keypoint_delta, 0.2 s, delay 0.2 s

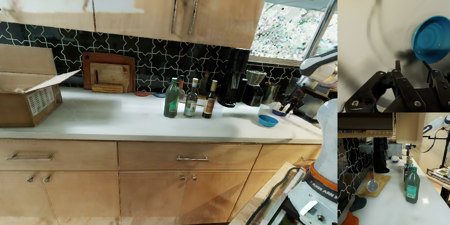R 777 341 884, -24 97 3, -96 -24 13, 42. Camera 445, 5 44 90, 99 -10 0

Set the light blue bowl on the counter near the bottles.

R485507470500501501493497509
